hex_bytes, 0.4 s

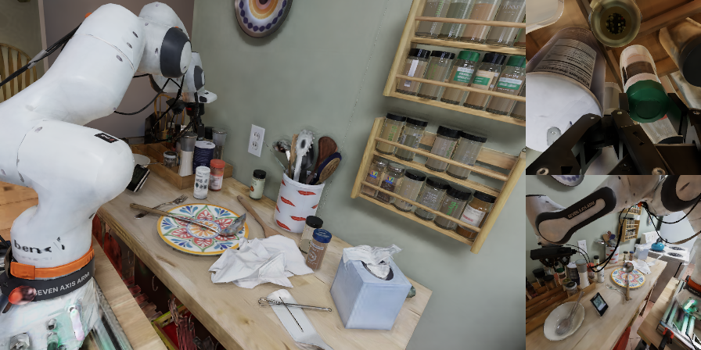R -200 389 1205, 18 98 10, -44 -1 90, 41. Camera 523, 7 38 92, 98 -18 0

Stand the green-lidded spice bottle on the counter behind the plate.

73980642A800800800FD6
